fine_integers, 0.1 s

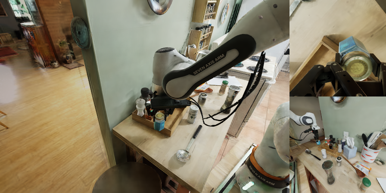R 409 200 136, 0 -1 -100, 52 85 -1, 52. Camera 37 566 629, 66 -49 -57, -59 -81 0
40946,19961,13625,-8494,-30220,106,5228

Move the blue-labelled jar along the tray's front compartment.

40739,20083,13970,-8490,-30249,69,1230
